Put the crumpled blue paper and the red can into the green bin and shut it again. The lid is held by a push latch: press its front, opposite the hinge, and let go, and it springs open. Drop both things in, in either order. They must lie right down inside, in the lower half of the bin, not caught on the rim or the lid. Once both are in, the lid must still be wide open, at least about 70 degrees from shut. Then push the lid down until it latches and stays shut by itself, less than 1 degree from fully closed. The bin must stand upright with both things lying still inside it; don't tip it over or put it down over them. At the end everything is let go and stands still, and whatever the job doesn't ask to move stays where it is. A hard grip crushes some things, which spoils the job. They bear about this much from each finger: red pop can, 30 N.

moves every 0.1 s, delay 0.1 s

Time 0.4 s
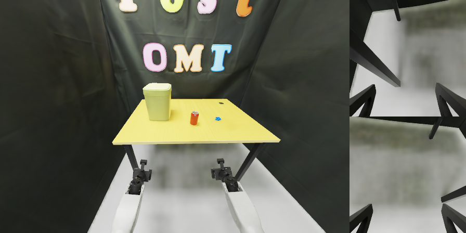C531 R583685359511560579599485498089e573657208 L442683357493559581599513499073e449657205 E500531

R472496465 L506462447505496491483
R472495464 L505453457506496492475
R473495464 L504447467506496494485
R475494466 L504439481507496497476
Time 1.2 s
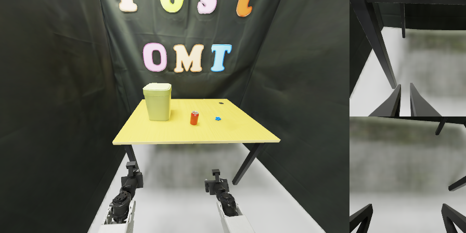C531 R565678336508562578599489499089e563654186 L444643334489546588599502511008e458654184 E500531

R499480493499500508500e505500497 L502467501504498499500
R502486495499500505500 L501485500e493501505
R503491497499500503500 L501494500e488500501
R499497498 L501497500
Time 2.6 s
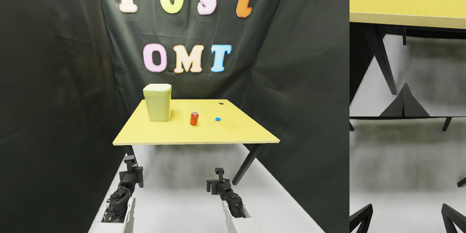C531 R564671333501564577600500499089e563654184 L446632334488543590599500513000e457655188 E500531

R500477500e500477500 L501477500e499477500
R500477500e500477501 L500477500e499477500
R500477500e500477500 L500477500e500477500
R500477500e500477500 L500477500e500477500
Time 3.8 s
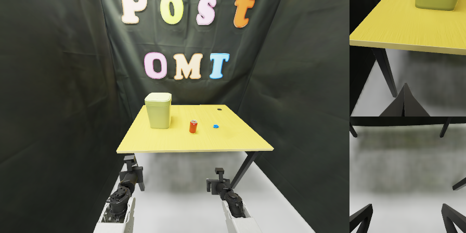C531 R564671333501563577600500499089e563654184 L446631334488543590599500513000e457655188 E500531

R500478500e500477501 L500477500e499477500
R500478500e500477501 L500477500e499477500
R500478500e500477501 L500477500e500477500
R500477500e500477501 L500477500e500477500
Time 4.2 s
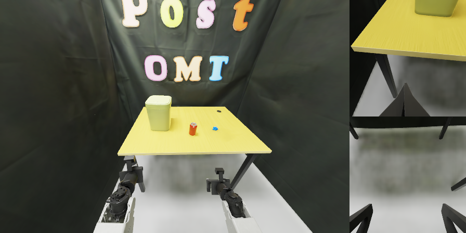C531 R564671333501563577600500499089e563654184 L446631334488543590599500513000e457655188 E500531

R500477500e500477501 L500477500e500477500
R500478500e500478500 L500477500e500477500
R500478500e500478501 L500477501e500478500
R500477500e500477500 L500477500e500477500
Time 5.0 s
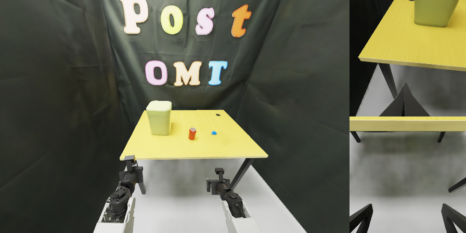C531 R564671333501563577600500499089e563654184 L446631334488543590599500513000e457655188 E500531

R500477500e500477501 L500478500e500477500
R500477500e500477501 L500477500e500477500
R500478500e500477500 L500477500e500477500
R500478500e500477501 L500477500e500477500
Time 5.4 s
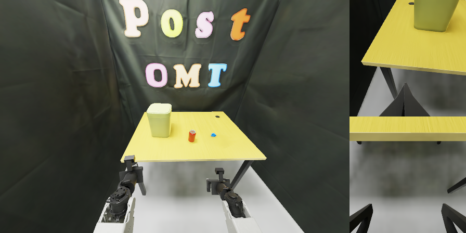C531 R564671333501563577600500499089e563654184 L446631334488543590599500513000e457655188 E500531

R500477500e500478501 L500477500e500477500
R500477500e500478501 L500478500e500477500
R500477500e500477500 L500478500e500477500
R500477500e500477501 L500477500e499477500
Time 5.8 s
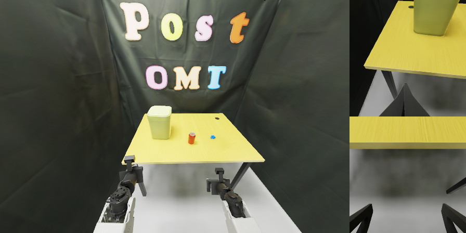C531 R564671333501563577600500499089e563654184 L446631334488543590599500513000e457655188 E500531

R500477500e500477501 L500477500e499477500
R500478500e500477500 L500477500e500477500
R500478500e500477501 L501478500e500477500
R500477500e500477501 L500477500e500477500
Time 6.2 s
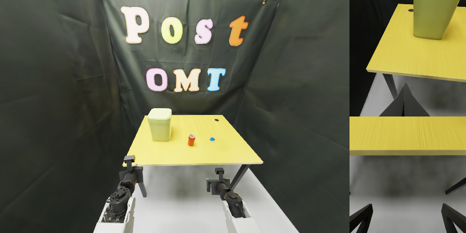C531 R564671333501563577600500499089e563654184 L446631334488543590599500513000e457655188 E500531

R500477500e500477501 L500477500e500477500
R500477500e500478501 L500477501e500477500
R500477500e500478501 L500477500e500477500
R500477500e500478501 L500478500e500477500
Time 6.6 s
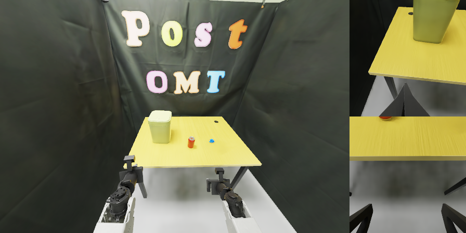C531 R564671333501563577600500499089e563654184 L446631334488543590599500513000e457655188 E500531

R500477500e500477500 L500478500e500477500
R500477500e500477501 L500477500e500477500
R500478500e500477500 L500477500e500477500
R500477500e500477501 L501478500e500477500
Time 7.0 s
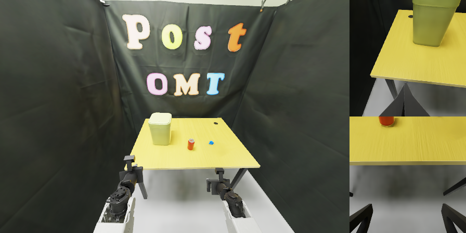C531 R564671333501563577600500499089e563654184 L446631334488543590599500513000e457655188 E500531

R500477500e500477501 L500478500e500477500
R500477500e500477500 L500478500e500477500
R500478500e500477500 L500477500e500477500
R500478500e500477500 L500478500e500477500
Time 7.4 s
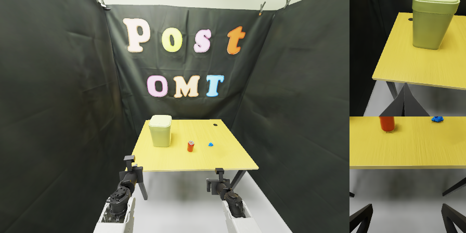C531 R564671333501563577600500499089e563654184 L446631334488543590599500513000e457655188 E500531

R500477500e500478501 L500478500e500477500
R500477500e500478501 L500478500e500478500
R500477500e500477501 L500477500e500477500
R500477500e500477501 L500477500e500477500
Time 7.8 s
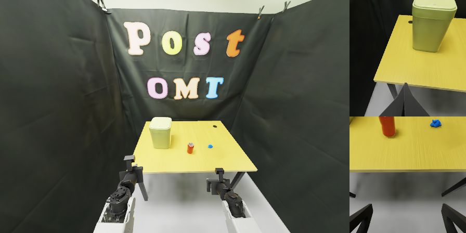C531 R564671333501563577600500499089e563654184 L446631334488543590599500513000e457655188 E500531

R500477500e500477501 L500477500e500477500
R500483500e500483500 L500483500e500483500
R500491500e500490500 L500490500e500490500
R500496500e500495500 L500497500e500495500
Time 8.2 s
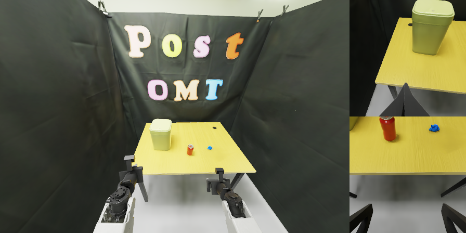C531 R564670333501563577600500499089e563654184 L446631334488542590599500513000e457655188 E500531

R500498500e500497500 Le500497500
Re500497501 Le500497499
Re500497500 Le500497500
hold
hold
hold
hold
L500498500
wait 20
B504498501
B509496501
B513494500
B516492500
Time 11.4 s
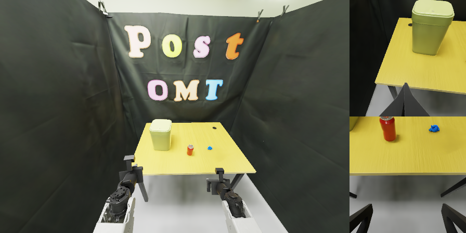C531 R564670333501564577600500499089e563654184 L446631334488542590599500513000e457655188 E500531

B517490500
B518490500
B518490500
B518490500
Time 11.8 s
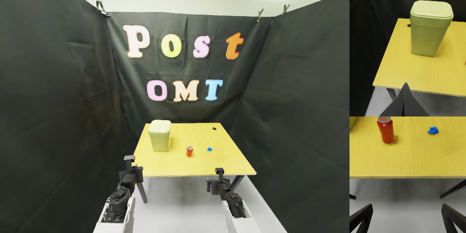C531 R564670333501564577600500499089e563654184 L446631334488542590599500513000e457655188 E500531

B518490500
B518490500
B518490500
B518491500
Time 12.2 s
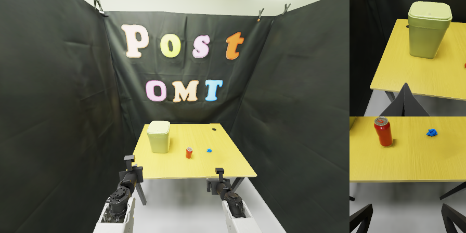C531 R564670333501564577600500499089e563654184 L446631334488542590599500513000e457655188 E500531

B518491500
B518491500
B518490500
B518490500
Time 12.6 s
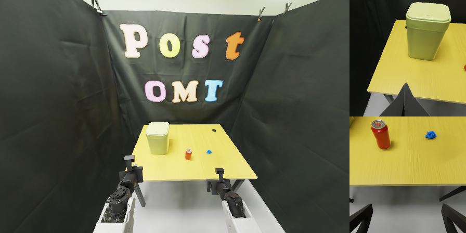C531 R564670333501564577600500499089e563654184 L446631334488542590599500513000e457655188 E500531

B518490500
B518490500
B518490500
B518490500
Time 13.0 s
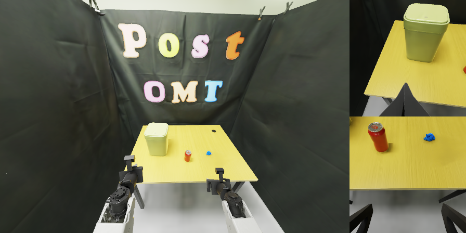C531 R564670333501564577600500499089e563654184 L446631334488542590599500513000e457655188 E500531

B518490500
B518491500
B517491500
B517491500
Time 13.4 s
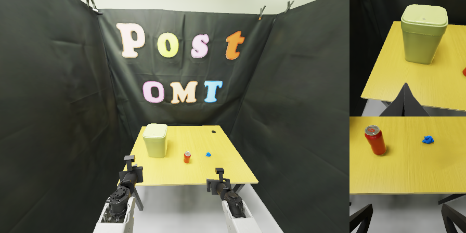C531 R564670333501564577600500499089e563654184 L446631334488542590599500513000e457655188 E500531

B517490500
B518490500
B518490500
B518490500
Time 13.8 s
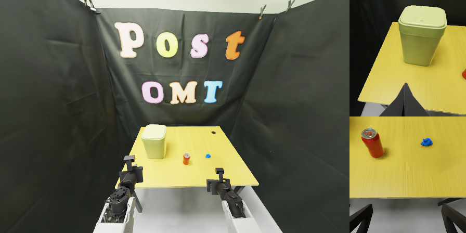C531 R564670333501564577600500499089e563654184 L446631334488542590599500513000e457655188 E500531

B518490500
B518491500
B518491500
B518491500
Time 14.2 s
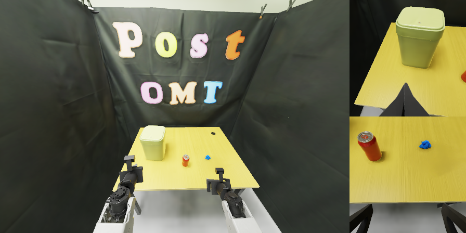C531 R564670333501564577600500499089e563654184 L446631334488542590599500513000e457655188 E500531

B518490500
B518490500
B518490500
B518490500
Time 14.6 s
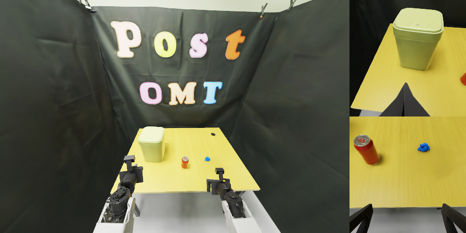C531 R564670333501564577600500499089e563654184 L446631334488542590599500513000e457655188 E500531

B518490500
B518490500
B518490500
B518491500
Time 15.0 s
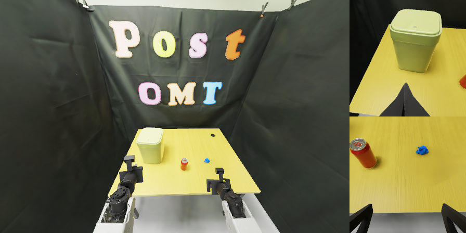C531 R564670333501564577600500499089e563654184 L446631334488542590599500513000e457655188 E500531

B518491500
B517491500
B517490500
B517490500
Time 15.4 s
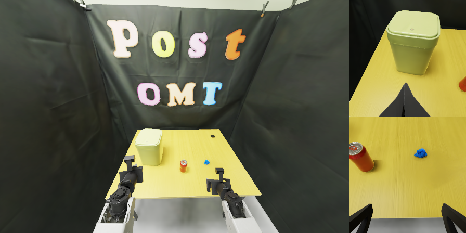C531 R564670333501564577600500499089e563654184 L446631334488542590599500513000e457655188 E500531

B518490500
B518490500
B518490500
B518490500
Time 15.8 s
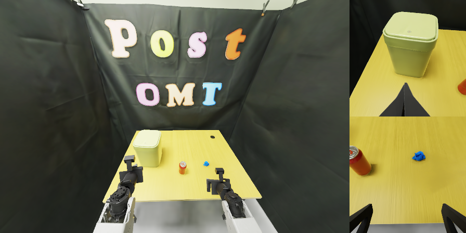C531 R564670333501564577600500499089e563654184 L446631334488542590599500513000e457655188 E500531

B518491500
B518491500
B518491500
B518490500
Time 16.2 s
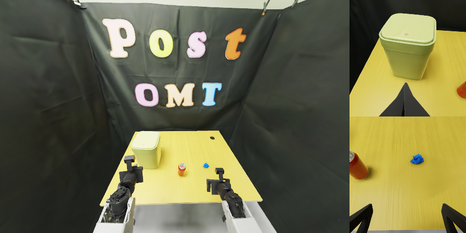C531 R564670333501564577600500499089e563654184 L446631334488542590599500513000e457655188 E500531

B518490500
B518490500
B518490500
B518490500
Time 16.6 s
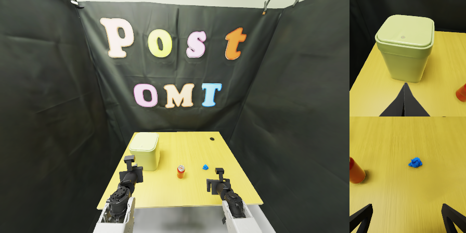C531 R564670333501564577600500499089e563654184 L446631334488542590599500513000e457655188 E500531

B518490500
B518491500
B518491500
B518491500
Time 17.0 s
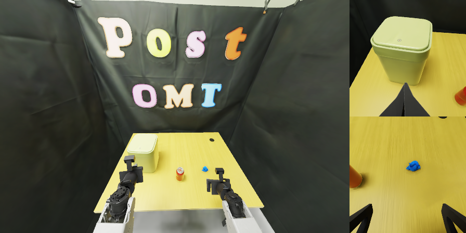C531 R564670333501564577600500499089e563654184 L446631334488542590599500513000e457655188 E500531

B518490500
B513492501
B509494500
B505497500
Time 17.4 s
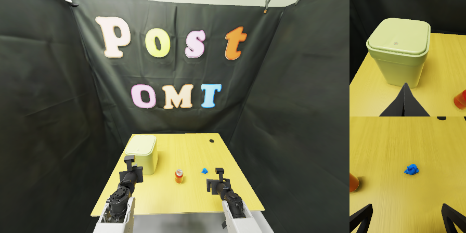C531 R564670333501564577600500499089e563654184 L446631334488542590599500513000e457655188 E500531

hold
hold
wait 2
L497500508499500500500
L494501515497499500500
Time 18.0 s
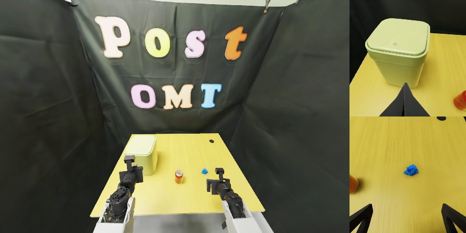C531 R564670333501564577600500499089e563654184 L446631334488543590599500513000e456655189 E500531

L486502532495498499500
L481502545493497499500e410496557
L472506560490497500500e387487576
L465510574486497500500e386478594
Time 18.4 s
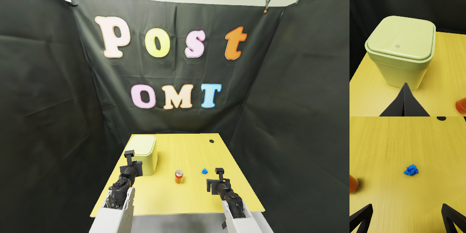C531 R564670333501564577600500499089e563654184 L443633342487547587599498516000e447656199 E500531

L460514584484496500500e394471604
L454515591483494500500e407465610
L455519586485494501500e424464598
L458522579487494501500e439465586
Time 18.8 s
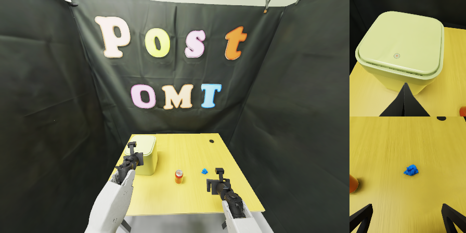C531 R564670333501564577600500499089e563654184 L439638358487556582599498517000e427653217 E500531

L464520563490495501500e450468566
L471516546494495501500e460473546
L478506528497497502500e474481527
L488497510
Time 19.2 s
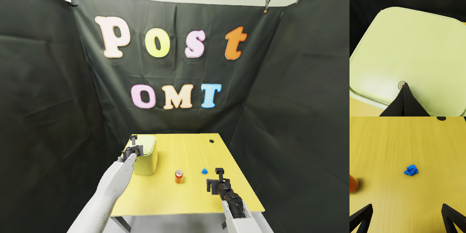C531 R564670333501564577600500499089e563654184 L431646375484565575598500521000e414646235 E500531

L498496501
L502499500
L502499500
hold
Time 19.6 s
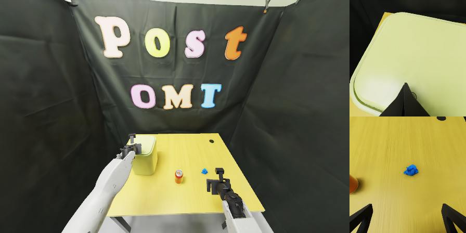C531 R564670333501564577600500499089e563654184 L428645377483564575598501522000e411644237 E500531

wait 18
L500501500
L500504500
L499505499
L498506499e485491498
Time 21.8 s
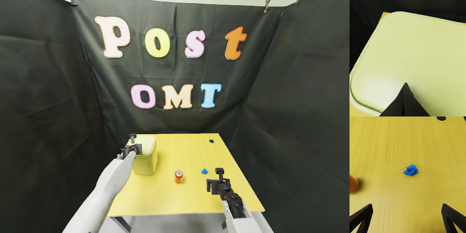C531 R564670333501564577600500499089e563654184 L429646377484564575598501521000e411644237 E500531

L498507500e482489499
L495506500
L493503501
L495505501
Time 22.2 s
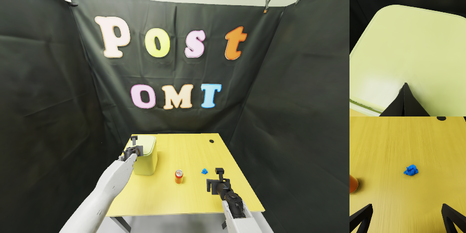C531 R564670333501564577600500499089e563654184 L431649376484564575598501520000e407642236 E500531

L496507500e489492500
L495507500e487491500
L495508500
L494509500
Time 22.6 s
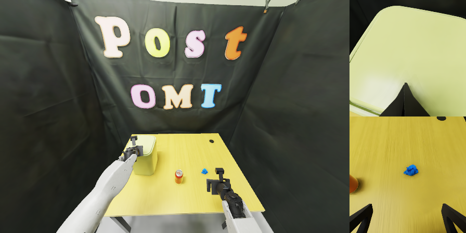C531 R564670333501564577600500499089e563654184 L430649377484563576598500520000e404640237 E500531

L495511499
L500500500500500500500
L500500500
hold
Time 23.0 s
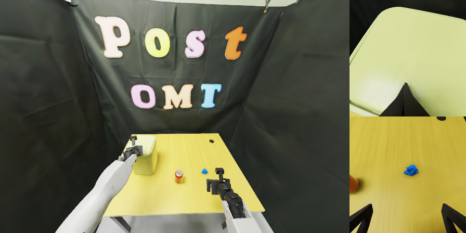C531 R564670333501564577600500499089e563654185 L430649378483562577598500521000e404640237 E500531

hold
R500501506499500500500 L499498496500500500514
R501504512498499500500 L498495493500500500505
R502510528497498500500 L498490480499500500507
R504514539496498501500 L499487469
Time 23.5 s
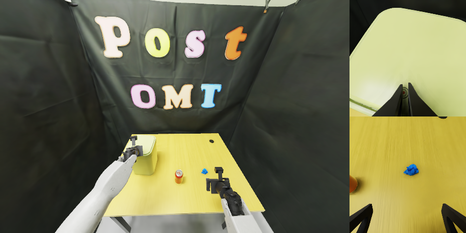C531 R563672336500565576600500500089e564655189 L430648376484562577598500520005e403640235 E500531

R507518551495497500500e519507557 L509489460499501500521e487496471
R507518557495497499500e522504564 L519493457499503500518e488496469
R507525554495497499500 L534499465499506500534
R505531550495497499500e514498555 L545503474499507499525
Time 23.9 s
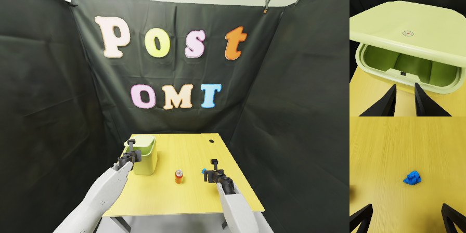C531 R565682353497571571600501503089e569658207 L434644362485563576598501518029e400640226 E500531

R502534535497498500500 L556507484499509499538
R500535523498498500500 L558507489499510499527
R502531509 L557513491500509499529
R501522503 L553515493501508500516
